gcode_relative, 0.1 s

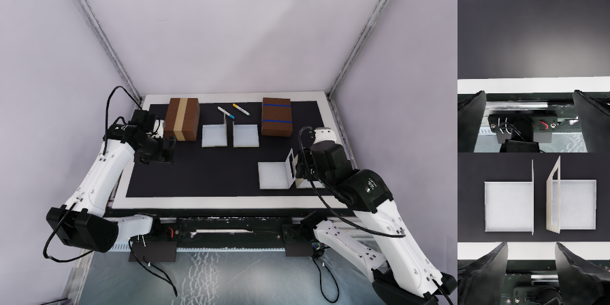R 182 -258 258, 74 0 -67, 1 -100 2, 49. L 242 277 189, 32 1 -95, -2 -100 -1, 91. Camera -101 -15 855, 49 3 -87, 1 -100 -3

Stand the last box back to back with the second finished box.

T1 G91 G1 X0.4 Y-0.1 Z-0.3 A0.0 B0.0 C0.0 S49.8
T2 G91 G1 X0.0 Y0.0 Z0.0 A0.0 B0.0 C0.0 S92.3
